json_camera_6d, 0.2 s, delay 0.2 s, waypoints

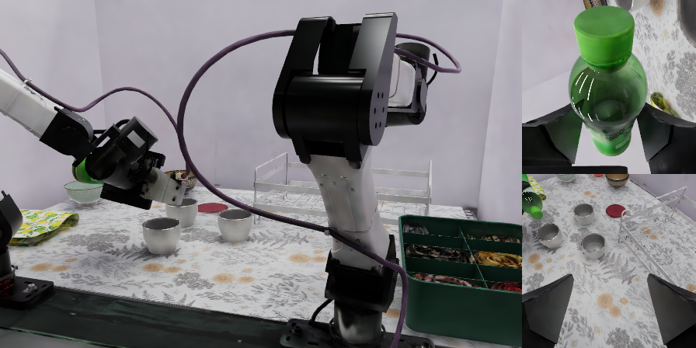R 117 -71 828, -62 -2 78, 78 -14 62, 86. L -273 7 934, 14 17 98, -26 96 -13, 57. Camera 374, 0 -97 -23
{"right": {"position": [0.117, -0.071, 0.828], "rotation": [-0.098, -0.990, -0.102, 0.776, -0.140, 0.615], "gripper": 0.086}, "left": {"position": [-0.273, 0.007, 0.934], "rotation": [0.957, 0.231, -0.175, -0.256, 0.957, -0.135], "gripper": 0.057}}

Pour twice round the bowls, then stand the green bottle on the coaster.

{"right": {"position": [0.117, -0.072, 0.828], "rotation": [-0.097, -0.990, -0.100, 0.777, -0.138, 0.614], "gripper": 0.086}, "left": {"position": [-0.279, 0.013, 0.934], "rotation": [0.952, 0.272, -0.142, -0.292, 0.946, -0.142], "gripper": 0.017}}
